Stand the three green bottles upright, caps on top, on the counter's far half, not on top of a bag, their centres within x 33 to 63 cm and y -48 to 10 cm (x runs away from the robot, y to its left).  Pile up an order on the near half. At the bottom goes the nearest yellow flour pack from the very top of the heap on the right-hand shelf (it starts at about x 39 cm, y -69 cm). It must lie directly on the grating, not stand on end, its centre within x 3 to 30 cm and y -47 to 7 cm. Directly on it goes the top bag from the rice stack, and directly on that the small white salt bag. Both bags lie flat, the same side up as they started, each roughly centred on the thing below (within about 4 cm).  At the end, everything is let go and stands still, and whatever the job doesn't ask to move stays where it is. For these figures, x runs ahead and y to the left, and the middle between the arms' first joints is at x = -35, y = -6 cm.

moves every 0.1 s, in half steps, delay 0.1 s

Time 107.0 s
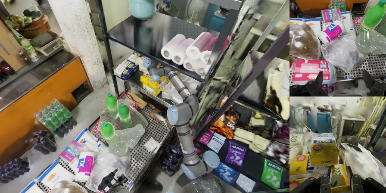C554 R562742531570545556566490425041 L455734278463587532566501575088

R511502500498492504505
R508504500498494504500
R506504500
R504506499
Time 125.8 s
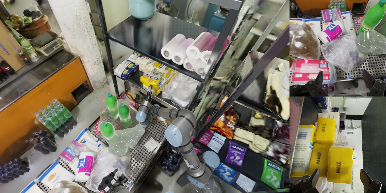C554 R516755464529505595502400505088 L455734278463587532566501575088

R501504501
hold
hold
hold
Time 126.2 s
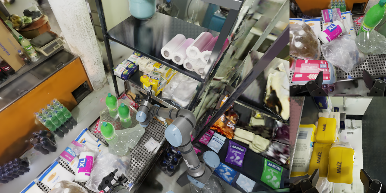C554 R517756464529505595501400505088 L455734278463587532566501575088

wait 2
R501498504
R503498509
R505498517
R506498524
R507496529
R507496531
R507496531
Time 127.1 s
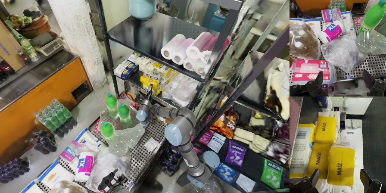C554 R517756466529506595501400505088 L455734278463587532566501575088

R507496529
R506496527
R506496524
R504496519
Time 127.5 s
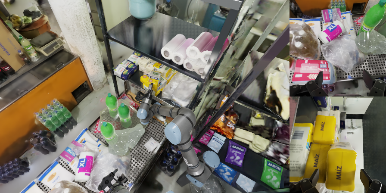C554 R518755470529506595501400505088 L455734278463587532566501575088

R504498516
R502498514
R502498514
R502498514
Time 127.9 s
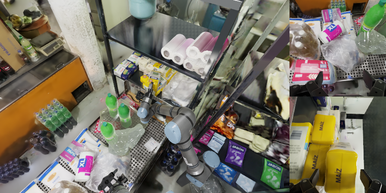C554 R519755472529506595501400506088 L455734278463587532566501575088

R504496513
R504496513
R502496511
R502496511
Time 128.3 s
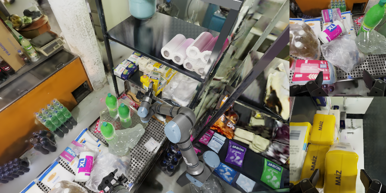C554 R519755474529506595501400506088 L455734278463587532566501575088

R501498510
R503498509
R503498509
R501498507
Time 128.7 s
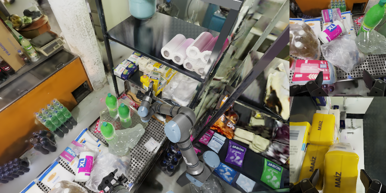C554 R520755475529506595501400506088 L455734278463587532566501575088

R500498506
R500496503501500501460
R499492501501500501460
R499490501501500501460
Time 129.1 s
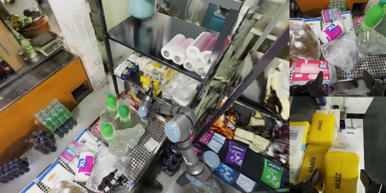C554 R520755476529506595501400505088 L455734278463587532566501575088

R500488500
R500490500500500500460
R499490499499500499460
R499490499500500500460
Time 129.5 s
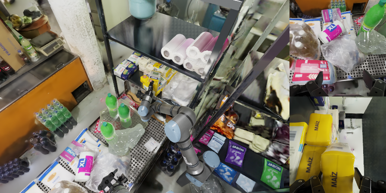C554 R520754476529505595502400505065 L455734278463587532566501575088

R500490497500500500460
R500490497
R500492497
R500492497
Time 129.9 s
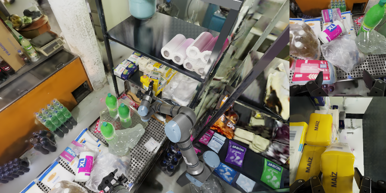C554 R520754476529505595501400505066 L455734278463587532566501575088

R500492497
R500492497
R500494497
R500496500
hold
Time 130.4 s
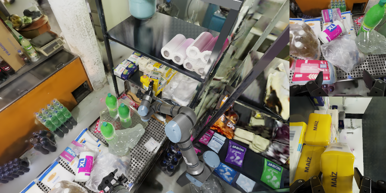C554 R520753475529505595502400505066 L455734278463587532566501575088

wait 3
R499498496
R499494493
R494484481
R491474470
R490474463
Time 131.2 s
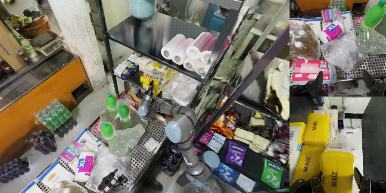C554 R520752475529505595502400505065 L455734278463587532566501575088

R492474459499496499490
R492478456497494500490
R493480454497492500490
R494484459497492500490
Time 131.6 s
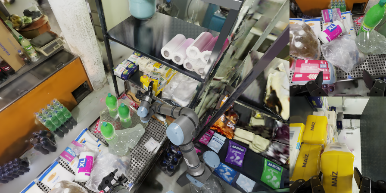C554 R519749470528505596502400505065 L455734278463587532566501575088

R496488457497492500490
R495490456497490500490
R496492455497488500490
R496494452496488501490
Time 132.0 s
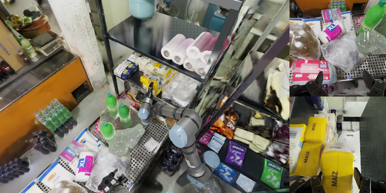C554 R518747465525506597502400506065 L455734278463587532566501575088

R498494450496486501490
R498494450496486501490
R499496460497490500490
R499496460496490498490
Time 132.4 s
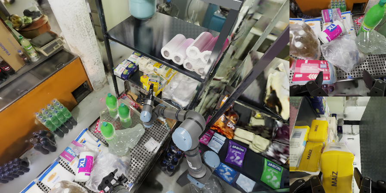C554 R518746459520508598502400508066 L455734278463587532566501575088

R497496459496490498490
R497496456494488500490
R498496453494486500490
R496496452496486501490
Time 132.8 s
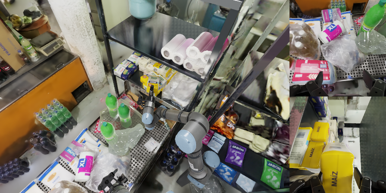C554 R518745455516509598501400509066 L455734278463587532566501575088

R498496450496486501490
R497496459497488500490
R497496459497490500490
R497496459497488500490
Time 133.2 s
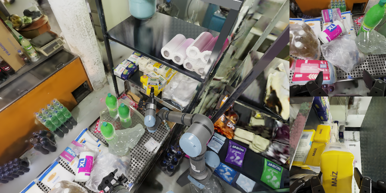C554 R517744449510511599501401511066 L455734278463587532566501575088

R497496456497488500490
R498496453494488500490
R498496453494488500490
R497496456494488500490
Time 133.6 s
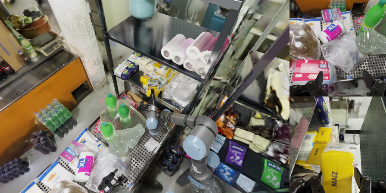C554 R517743444505513599500401513066 L455734278463587532566501575088

R499498460497488500490
R499498463497490500490
R498498466497490500490
R498498469497492500490
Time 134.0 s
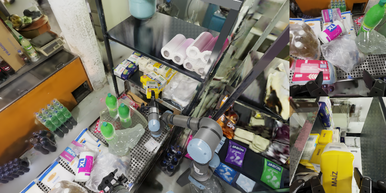C554 R517743439501514599500401514066 L455734278463587532566501575088

R498498472497492500490
R498500474497492500490
R499500476497494500490
R499500479497494500490
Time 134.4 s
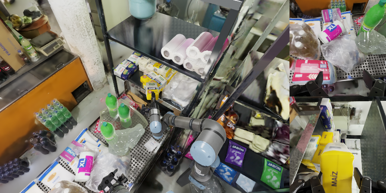C554 R517742436498515599499401515066 L455734278463587532566501575088

R499500482
R498500483
R499500484500496500490
R498500486
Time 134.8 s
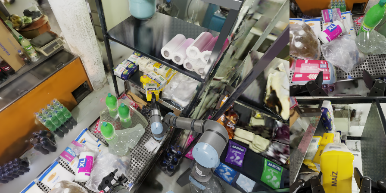C554 R517742433496516599499401516066 L455734278463587532566501575088

R499500487500496500490
R499500487
R500500489
R499500490497496500490
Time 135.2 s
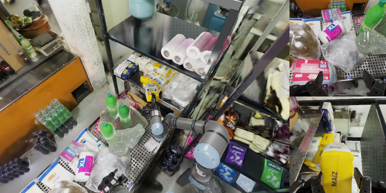C554 R517742432494516599499401516066 L455734278463587532566501575088

R499500490
R499502490
R499502490
R499502490
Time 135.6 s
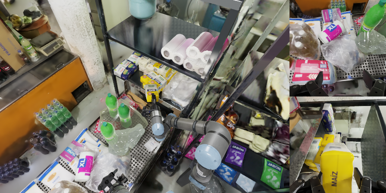C554 R517742431493517598499401517066 L455734278463587532566501575088

R499502490500496500490
R500502492
R500500492
R500500492
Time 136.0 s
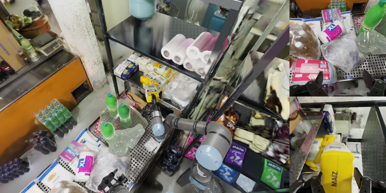C554 R516742430492517598499401517066 L455734278463587532566501575088

R500500494
R499500496
hold
hold
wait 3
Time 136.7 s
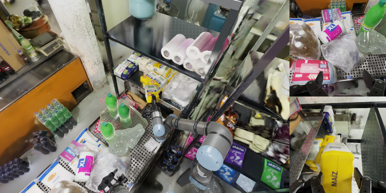C554 R516742429491517598499401517066 L455734278463587532566501575088

R483538497493496498490
R441632478477488496490
R397752448456480494490
R404738453459482494490
R427688459468486495490
R426738432459486491490
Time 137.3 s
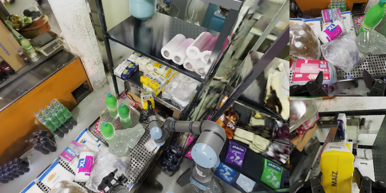C554 R507762425486529595496404529066 L455734278463587532566501575088

R431778408452486490490
R445740417459488491490
R459718418462490491490
R478644444475494493490
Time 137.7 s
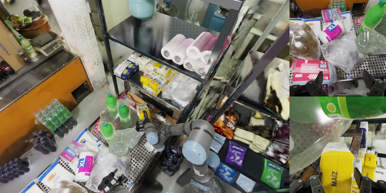C554 R499791416482545587490411544066 L455734278463587532566501575088

R489590464483496497490
R495550480490498498490
R496526490
R499514496
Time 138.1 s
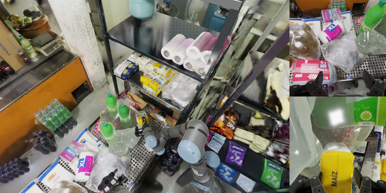C554 R497804411481552583488415551066 L455734278463587532566501575088

R499508499
R500506500
hold
hold
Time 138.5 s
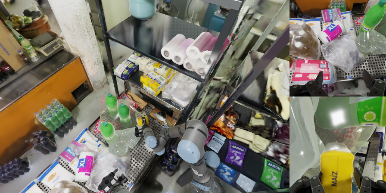C554 R497805410480553582488415552066 L455734278463587532566501575088

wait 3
R500500500
R501504501
R501512501
R501520501
R501528501
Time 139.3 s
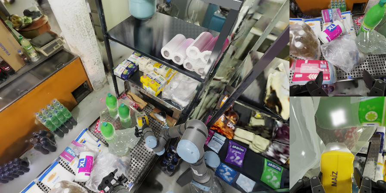C554 R497806410481553582488415552066 L455734278463587532566501575088

R500534500503502500490
R500530500503502500514
R500526500
R499520499500500500522
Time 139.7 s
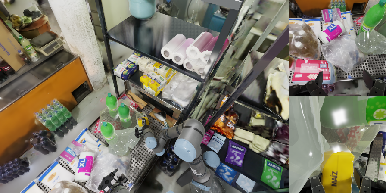C554 R497809411481553583488415551066 L455734278463587532566501575088

R499518499500500500522
R500522497499500499523
R499524496500500500508
R500532494
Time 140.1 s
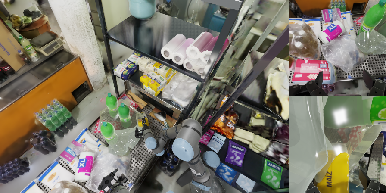C554 R497812411481552583488415551086 L455734278463587532566501575088

R500538494
R502542493
R500546492
R502546490
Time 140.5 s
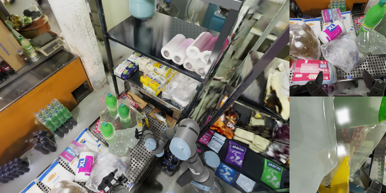C554 R497815410481552583488415551088 L455734278463587532566501575088

R502546490
R503538483
R505532479
R507522469
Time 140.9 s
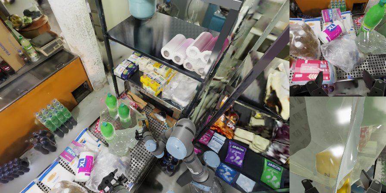C554 R497820409481552583488415551088 L455734278463587532566501575088

R507514463
R509504459
R510494458
R510458458
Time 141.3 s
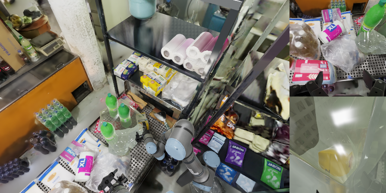C554 R498822405481552583488415551088 L455734278463587532566501575088

R510422461
R509394462
R508376465
R507400472
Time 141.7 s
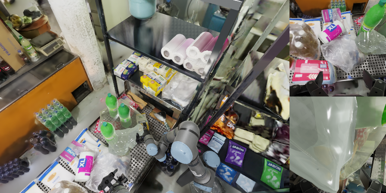C554 R499814401481552583489415551088 L455734278463587532566501575088

R505432479
R503462486
R502482493
R502492496
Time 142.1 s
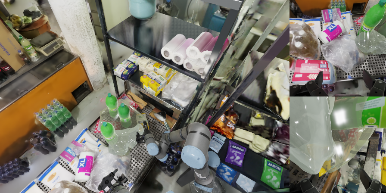C554 R500805398481552583489415551088 L455734278463587532566501575088

R500498497
hold
hold
hold
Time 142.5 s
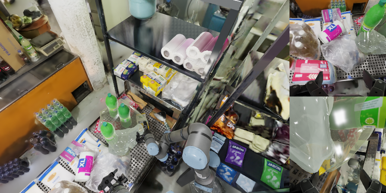C554 R500804398481552583488415551088 L455734278463587532566501575088

hold
R496482504501500501500
R484430515508500506500
R469344529518498513500
R460238540529500522500
R466264534526500519500
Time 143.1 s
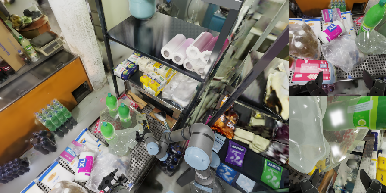C554 R499800399481551584489414550088 L455734278463587532566501575088

R479180533534502525500
R491252522526502519500
R517158512534504525500
R520230506526502519500
